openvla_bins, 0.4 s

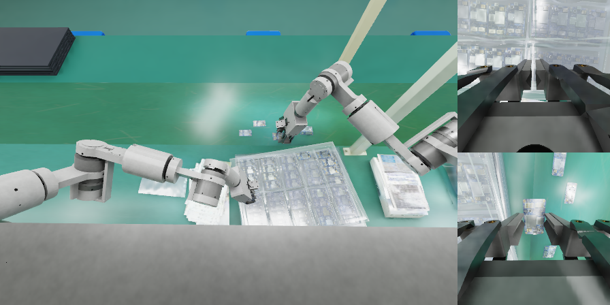R 218 -72 913, -8 29 95, -5 -96 29, 33. L 88 161 825, 35 37 86, 18 88 -45, 6. Base. Camera 898, -1 -46 -89

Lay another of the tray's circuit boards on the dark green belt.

79 89 178 146 123 144 92 128 128 128 128 128 128 0 128 128 128
